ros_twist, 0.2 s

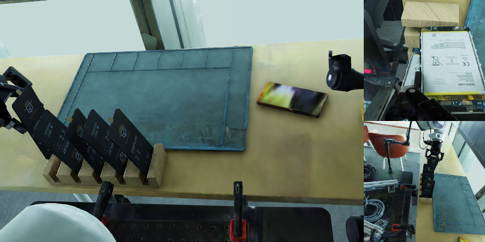R 459 325 143, -10 -58 -81, 99 1 -13, 72. Camera -4 -198 714, 61 25 -75, 17 -97 -19

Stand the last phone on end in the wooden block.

twist: {linear: {x: -0.027, y: -0.005, z: -0.002}, angular: {x: -0.03, y: -0.02, z: 0.03}}
gripper: {position: 0.031}
